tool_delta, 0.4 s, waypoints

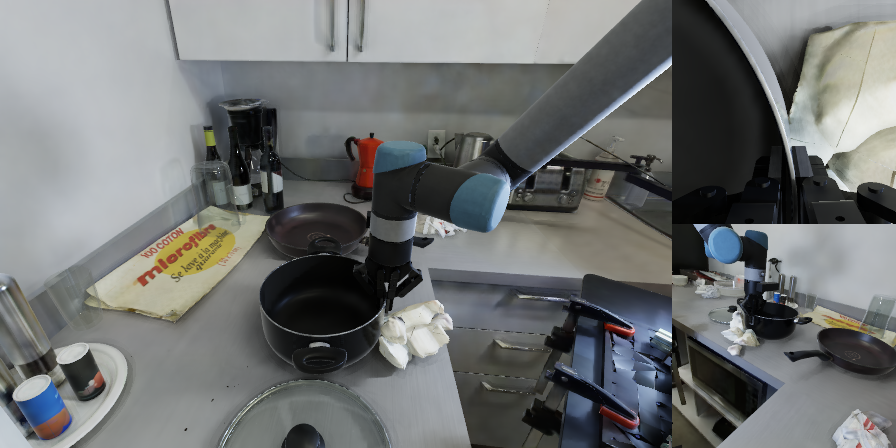R 97 417 487, 0 100 0, 99 0 -13, 4. Camera 504, 0 45 89, 100 -1 0

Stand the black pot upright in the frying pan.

R525494436500500500496
